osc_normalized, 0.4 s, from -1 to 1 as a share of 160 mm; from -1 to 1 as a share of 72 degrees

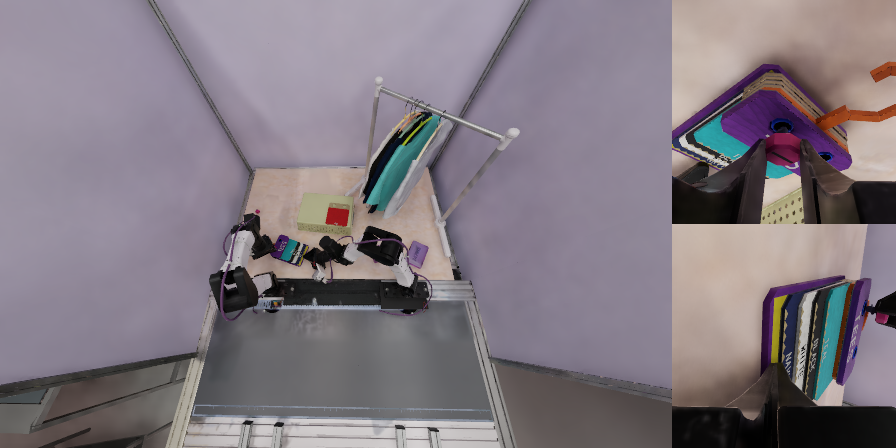R 153 169 17, -19 87 -45, 10 47 88, 0. L 179 325 72, 1 7 -100, 84 53 5, 23. Camera -164 -15 962, 47 3 -88, 1 -100 -3

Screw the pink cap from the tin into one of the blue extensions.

[0.001, 0.002, 0.001, 0.000, 0.000, 0.000, 1.00, -0.008, 0.001, -0.027, 0.000, 0.000, 0.000, 1.00]
